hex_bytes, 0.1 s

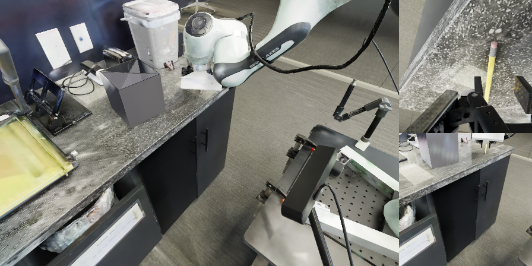R 3 483 756, 1 84 55, -100 -1 4, 37. Camera 909, 0 72 69, 100 0 0

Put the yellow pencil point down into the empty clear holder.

800800800800800800930
